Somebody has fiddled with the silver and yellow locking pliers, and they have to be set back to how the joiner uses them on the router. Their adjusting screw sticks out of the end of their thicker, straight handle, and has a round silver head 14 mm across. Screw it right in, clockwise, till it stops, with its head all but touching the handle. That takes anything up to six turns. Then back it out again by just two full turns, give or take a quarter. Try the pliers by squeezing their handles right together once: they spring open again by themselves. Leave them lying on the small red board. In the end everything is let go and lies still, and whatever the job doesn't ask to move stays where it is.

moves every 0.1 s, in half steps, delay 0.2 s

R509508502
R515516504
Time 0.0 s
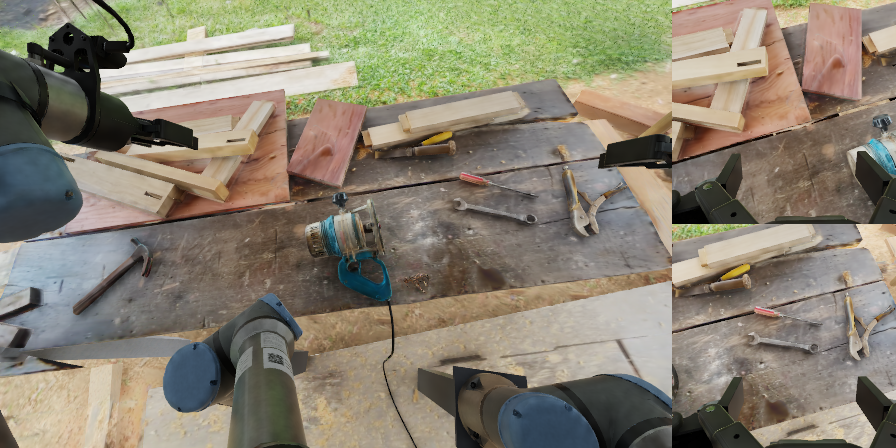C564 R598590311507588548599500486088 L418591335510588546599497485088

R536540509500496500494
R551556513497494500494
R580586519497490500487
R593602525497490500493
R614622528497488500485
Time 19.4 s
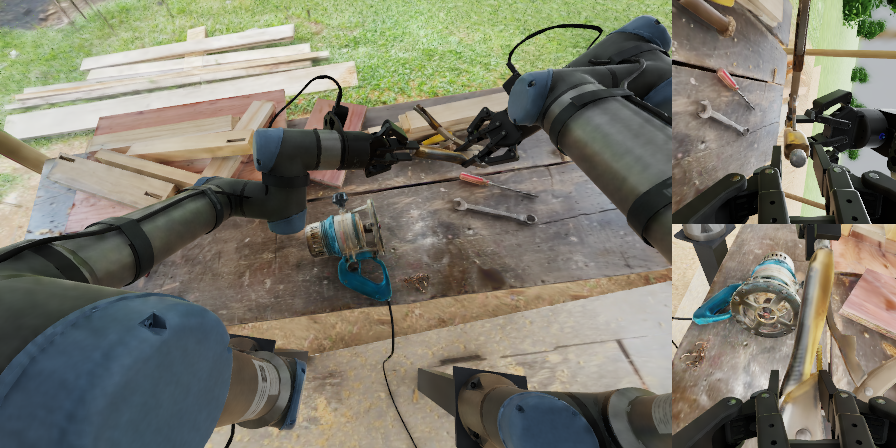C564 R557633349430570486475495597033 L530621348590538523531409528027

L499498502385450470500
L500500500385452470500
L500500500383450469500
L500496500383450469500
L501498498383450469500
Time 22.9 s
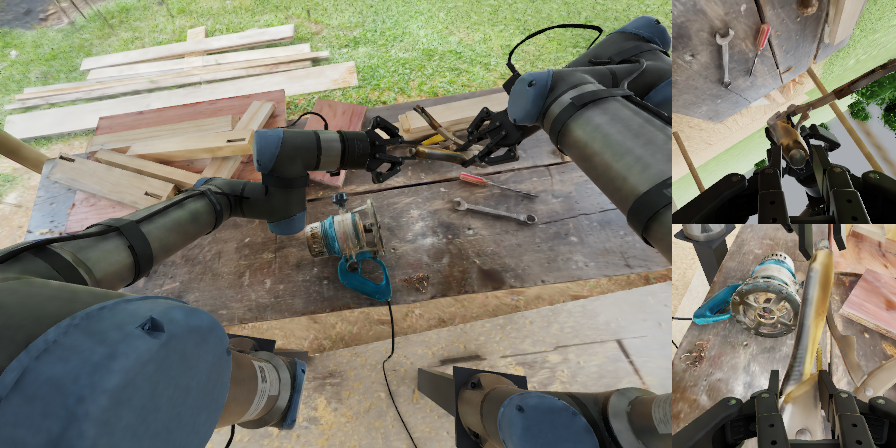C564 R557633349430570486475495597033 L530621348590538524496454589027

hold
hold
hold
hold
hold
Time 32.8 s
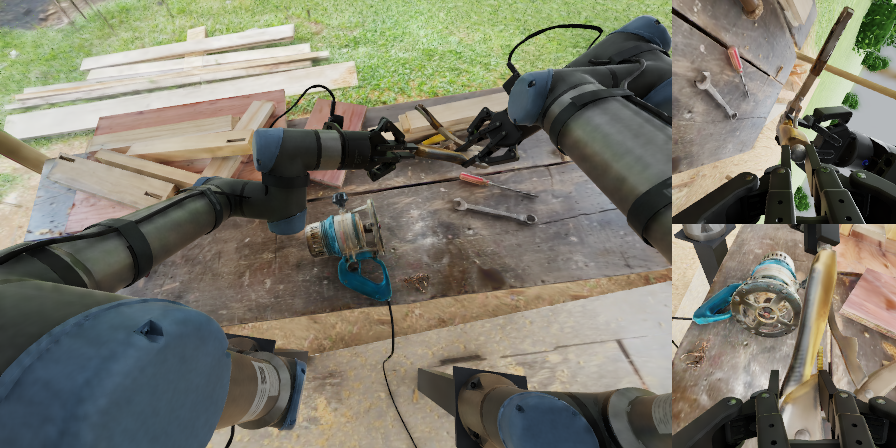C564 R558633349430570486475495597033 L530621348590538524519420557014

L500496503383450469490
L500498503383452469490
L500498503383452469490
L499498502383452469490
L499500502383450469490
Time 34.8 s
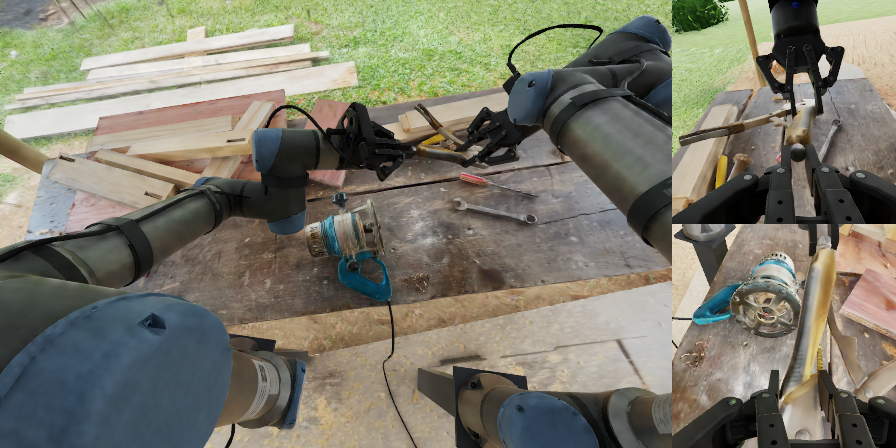C564 R557633349430570486475495597033 L529622348590537524524504403014

L500500497424468482490
L500500500462484492490
L500500500485494496490
hold
hold
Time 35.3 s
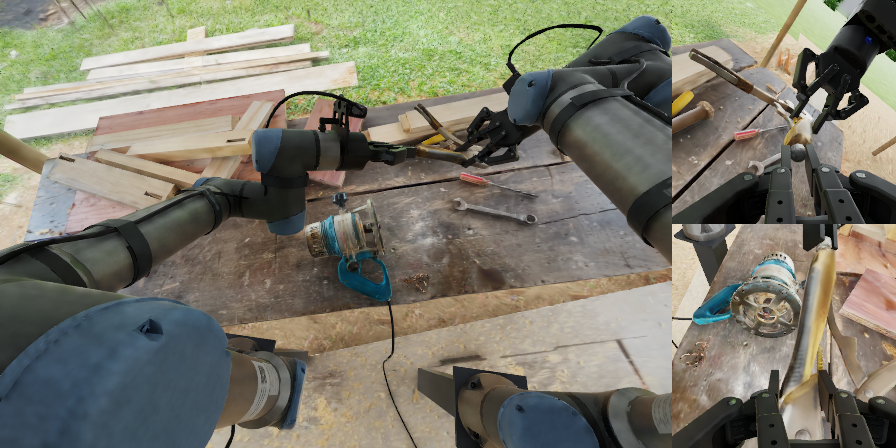C564 R557633349430570486475495597033 L529622348590538523542445428014

hold
hold
L500500500498500499514
L500500500500500500513
L500500500500500500513
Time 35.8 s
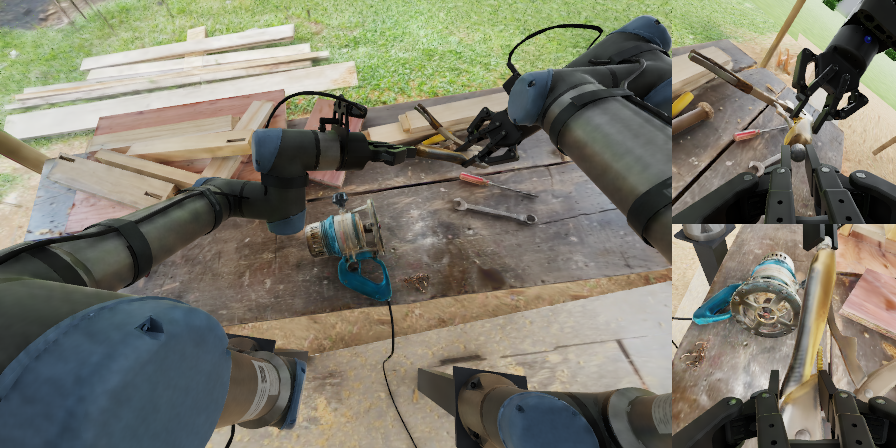C564 R557633349430570486475495597033 L529622348590538523542446427014

hold
L494496498515506504500
L485494496532512508500
L466484491560524515500
L450480488576532521500
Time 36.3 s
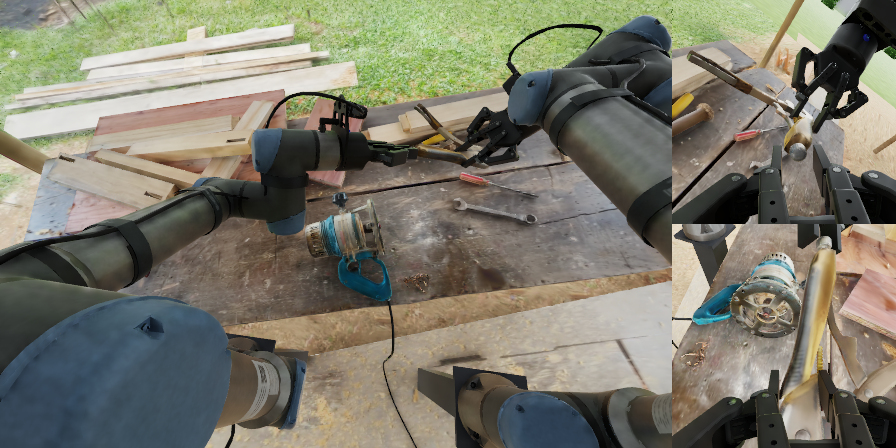C564 R557633349430570486475495597033 L529621347590538523541450424027

L454476506583544532500
L464480528578550541500
R501500498500500497490 L501490562572560548492
L525502580567568554492
R500498500500500490490 L549512592562576553488
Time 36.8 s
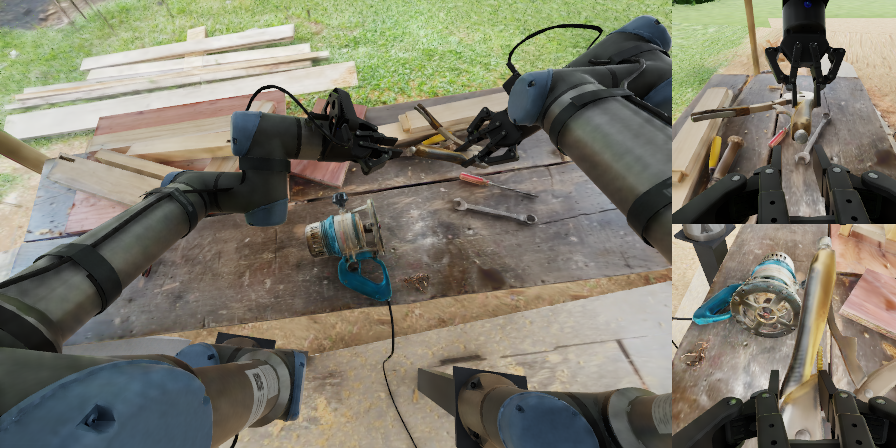C564 R557633349430570486475495597033 L521618349587545518517507402026

R500498500500500487490 L550514590558580552495
R502500501502500478490 L552516591553586546491
R502500501503500477490 L552514591550590543500
R502500501504500473490 L548514586545594534492
R501500498504502473490 L547512582540596530500
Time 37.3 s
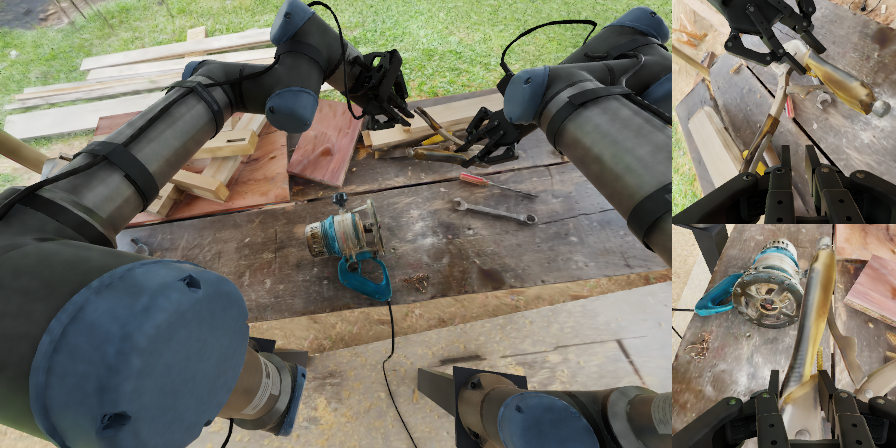C564 R558634349437577486475497597033 L530620370568574498449544426012

R503502500503502474490 L538512570538598520494
R503502500503502477490 L535510562535598514500
R502502501502500481490 L524510546533596504500
R500498500503500484490 L522506539533594498500
R500500500500500490490 L514506524527576496500
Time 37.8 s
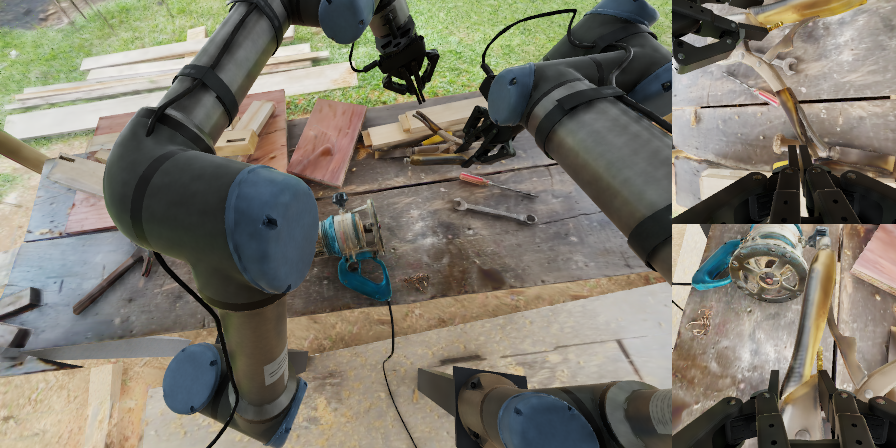C564 R558634349453588489475499597033 L539622386544588481410544498003

R500500500501500493490 L512504517521560494500
L505504507510530498490
L502502504504514498497
hold
hold
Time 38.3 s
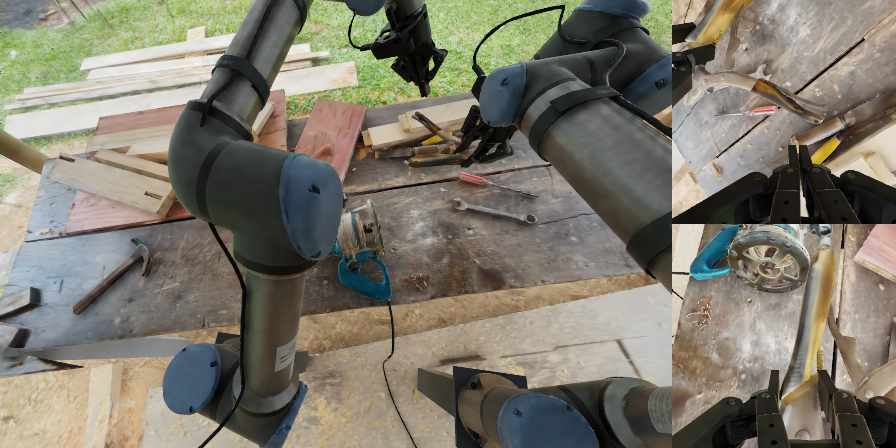C564 R558634349459591489475500597033 L542623391536590476423543547002

hold
L504510498
L508518496
L519538490
L525548485
L529560480
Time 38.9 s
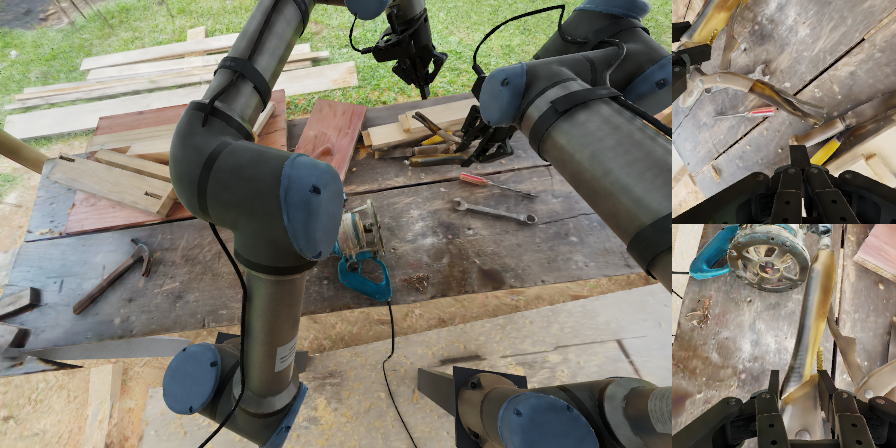C564 R558634349460591490475500597033 L543626391536590476423543547001

L525558479
L501542467
L476520457
L459500443
L457494442
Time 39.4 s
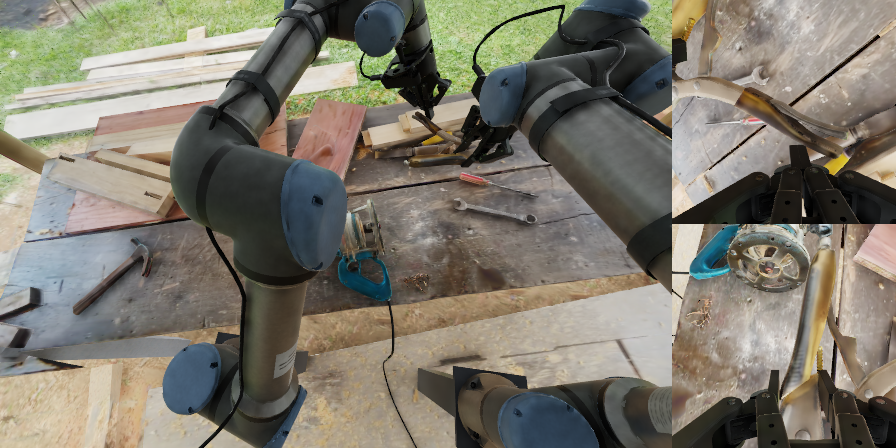C564 R558634349460591490475500597033 L547638385535590476423543547001

L466492444
L474492450
L484494463
L487494474
L491494485
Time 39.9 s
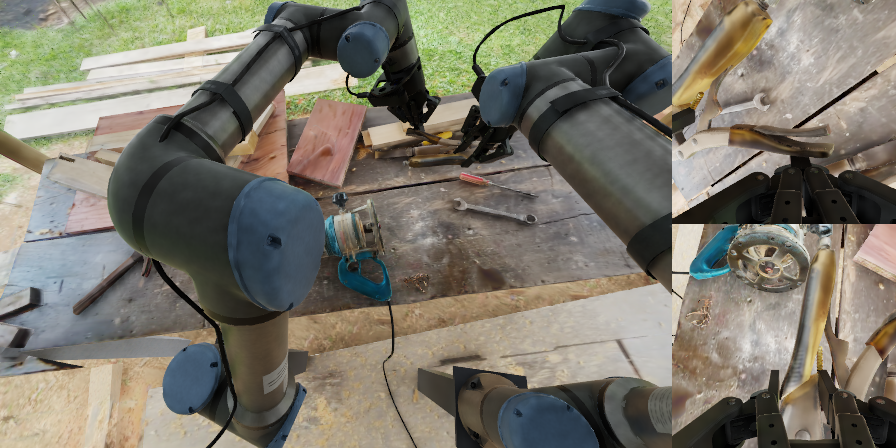C564 R558634349460591490475500597033 L539638373536590476423543547001

L493496486
L495496491
L498496493
L498496496
L498498496
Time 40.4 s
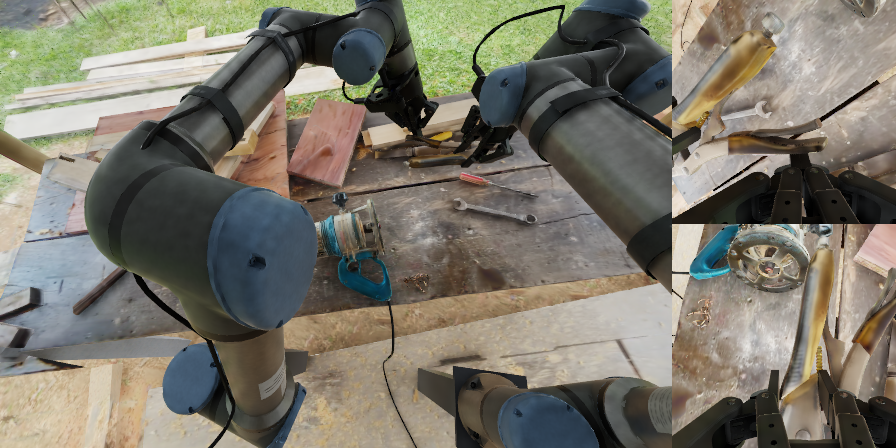C564 R558634349460591490475500597033 L538637370536590476423543547001

L500498497
hold
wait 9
L504498508
L508498519
L520500548
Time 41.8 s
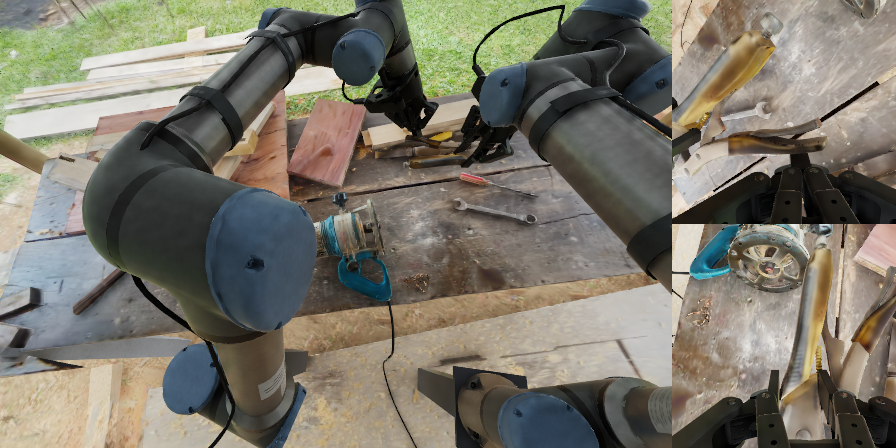C564 R558634349460591490475500597033 L538637369536590476423543547000

L530506568
L537482587
L535458590
R493500505500504500490 L489424561503498500514
R486500507499506502490 L444414527507498501500
